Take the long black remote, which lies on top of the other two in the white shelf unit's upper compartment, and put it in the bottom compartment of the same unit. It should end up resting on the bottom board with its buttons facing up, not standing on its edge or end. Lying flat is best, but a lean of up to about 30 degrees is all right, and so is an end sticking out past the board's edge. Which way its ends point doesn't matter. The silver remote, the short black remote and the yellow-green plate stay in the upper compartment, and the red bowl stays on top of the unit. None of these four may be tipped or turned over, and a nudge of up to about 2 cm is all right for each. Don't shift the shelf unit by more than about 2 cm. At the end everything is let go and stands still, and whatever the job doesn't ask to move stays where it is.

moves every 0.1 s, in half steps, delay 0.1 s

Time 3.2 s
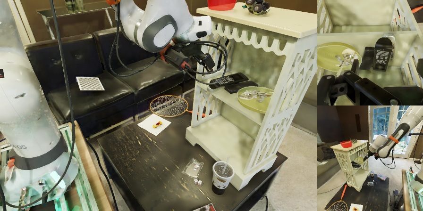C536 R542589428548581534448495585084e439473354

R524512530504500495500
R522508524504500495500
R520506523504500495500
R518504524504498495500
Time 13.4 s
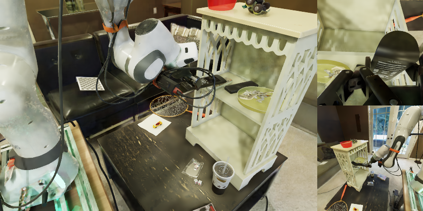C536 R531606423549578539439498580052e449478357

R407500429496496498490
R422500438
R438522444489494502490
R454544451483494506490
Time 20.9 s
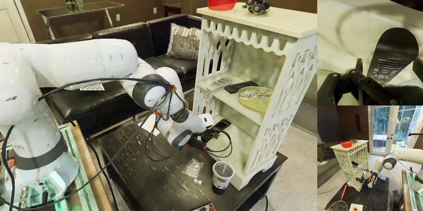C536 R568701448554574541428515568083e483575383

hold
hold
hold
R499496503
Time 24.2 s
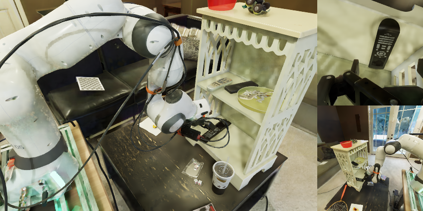C536 R555675435550579535428515567085e486538383

hold
R502500503
R504500502
R504500502
R504500502
R504500502
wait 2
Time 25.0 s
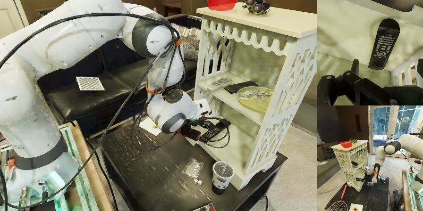C536 R555675435550579535428515567085e486538383

hold
hold
hold
hold
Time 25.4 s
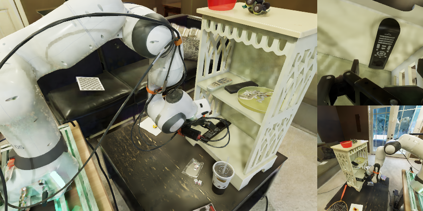C536 R555675435550579535428515567085e486538383

hold
hold
hold
hold
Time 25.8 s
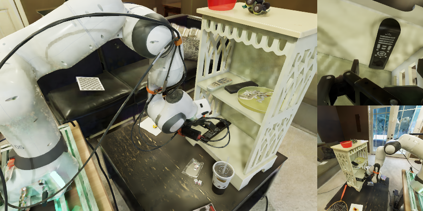C536 R555675435550579535428516567085e486538383

hold
hold
hold
hold
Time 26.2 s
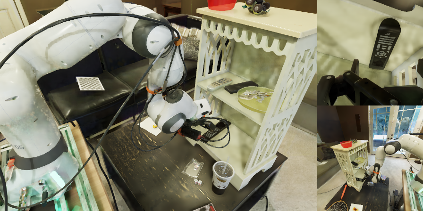C536 R555675435550579535428516567085e486538383

done
